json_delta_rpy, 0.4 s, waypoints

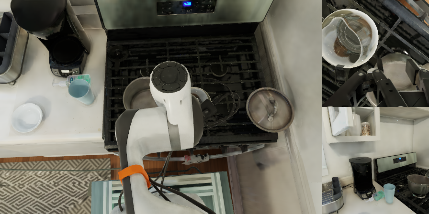R 318 -60 271, 11 -8 -99, -59 80 -13, 40. Camera 102 -12 971, 32 -1 -95, -3 -100 0

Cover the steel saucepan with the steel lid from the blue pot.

{"arm": {"position": {"x": 17.0, "y": -182.6, "z": 2.0}, "rotation": {"roll": 1.2, "pitch": 2.8, "yaw": -20.3}}}
